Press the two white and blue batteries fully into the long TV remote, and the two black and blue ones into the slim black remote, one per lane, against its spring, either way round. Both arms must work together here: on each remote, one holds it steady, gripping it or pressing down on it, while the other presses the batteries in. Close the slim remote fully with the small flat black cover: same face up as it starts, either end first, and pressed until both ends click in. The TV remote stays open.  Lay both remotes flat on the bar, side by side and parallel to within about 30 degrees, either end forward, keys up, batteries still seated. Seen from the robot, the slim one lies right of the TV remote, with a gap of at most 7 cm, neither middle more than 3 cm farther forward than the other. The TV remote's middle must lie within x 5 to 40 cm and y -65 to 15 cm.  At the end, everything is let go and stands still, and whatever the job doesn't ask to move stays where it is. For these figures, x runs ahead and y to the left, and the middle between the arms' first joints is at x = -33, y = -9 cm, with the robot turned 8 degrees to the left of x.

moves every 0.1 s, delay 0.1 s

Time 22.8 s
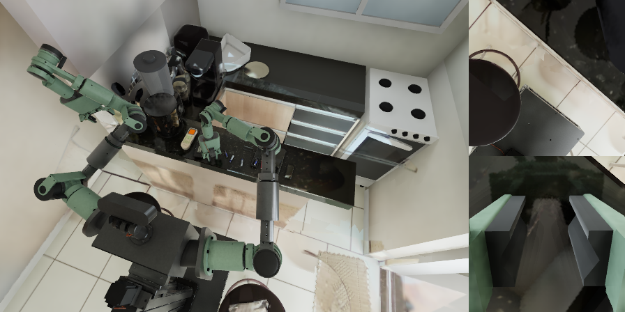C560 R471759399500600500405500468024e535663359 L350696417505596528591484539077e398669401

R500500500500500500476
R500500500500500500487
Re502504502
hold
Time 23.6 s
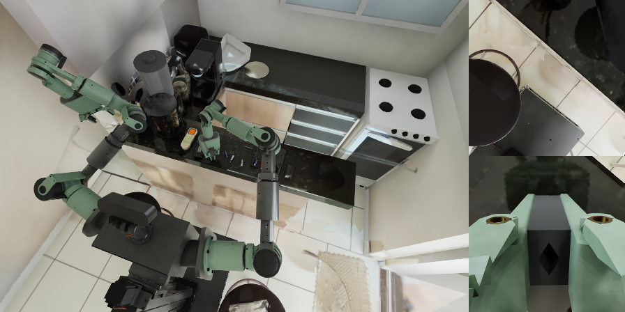C560 R471758399501600500405501468000e535662358 L350696417505596528591484539077e398669401

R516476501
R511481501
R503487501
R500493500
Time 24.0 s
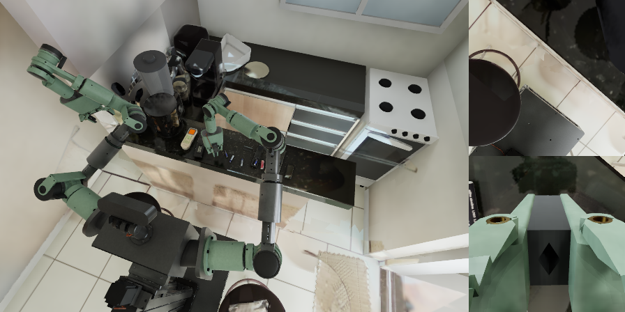C560 R476749400501600500405500468000e538658356 L350696417505596528591484539077e398669401

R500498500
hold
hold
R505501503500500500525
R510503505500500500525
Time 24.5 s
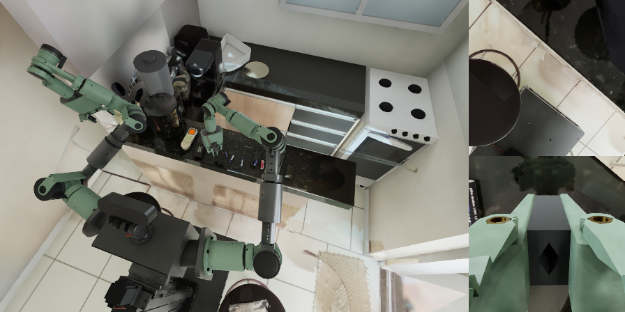C560 R475748400500600500405500468002e538657356 L350696417505596528591484539077e398669401

R512503505500501500521
R511502505501501500505
R510502504
R509502504
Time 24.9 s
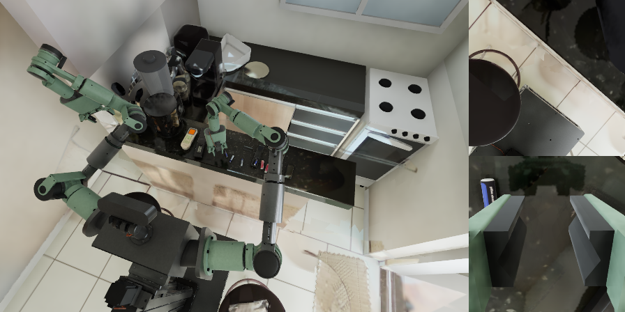C560 R480748402500600500405500468025e541658356 L350696417505596528591484539077e398669401

R508502504
R507502503e506509503
R506502503e506509503
R506502503
